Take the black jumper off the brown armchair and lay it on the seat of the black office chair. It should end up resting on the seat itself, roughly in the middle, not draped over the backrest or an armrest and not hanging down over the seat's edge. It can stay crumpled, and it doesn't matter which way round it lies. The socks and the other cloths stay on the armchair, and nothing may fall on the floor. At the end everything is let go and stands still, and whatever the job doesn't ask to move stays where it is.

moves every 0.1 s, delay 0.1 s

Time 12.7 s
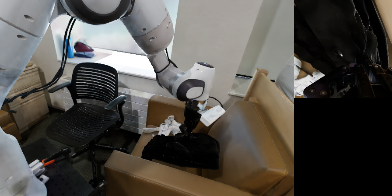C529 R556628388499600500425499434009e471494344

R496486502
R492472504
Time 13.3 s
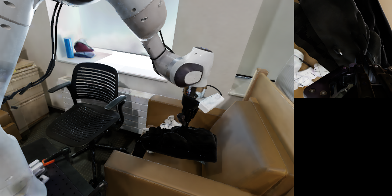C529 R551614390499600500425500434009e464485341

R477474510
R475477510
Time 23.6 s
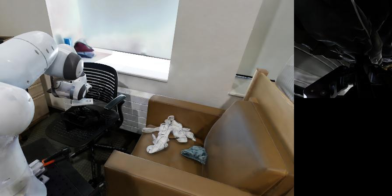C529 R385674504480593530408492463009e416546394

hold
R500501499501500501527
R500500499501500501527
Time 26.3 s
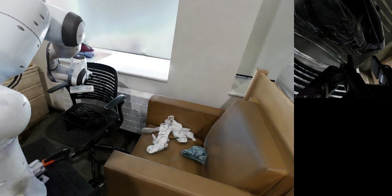C529 R392644494479593530408491462035e425513388

hold
hold
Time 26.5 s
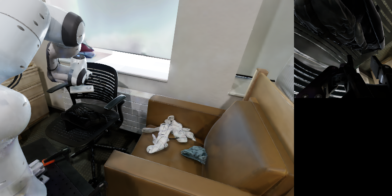C529 R392644494479593531408491462035e425513388

hold
hold
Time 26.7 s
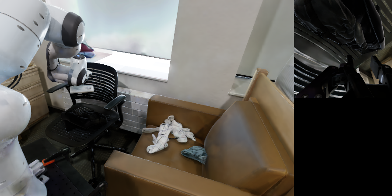C529 R392644494479593531408491462035e425513388

hold
hold
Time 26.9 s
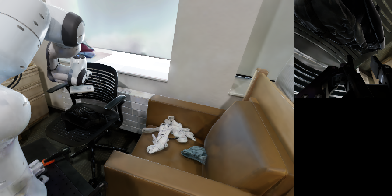C529 R392644494479593531408491462035e425513388

done
